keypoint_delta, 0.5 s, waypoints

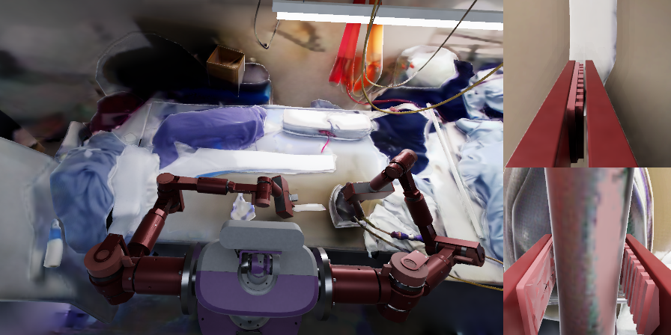R 461 1062 445, -6 100 6, 99 5 11, 32. L 210 1157 461, 48 88 3, 8 -1 -100, 0. Camera 1179, 2 87 49, 100 -3 0

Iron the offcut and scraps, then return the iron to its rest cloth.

R352487505556503515493495509 L501500500498500500498500500
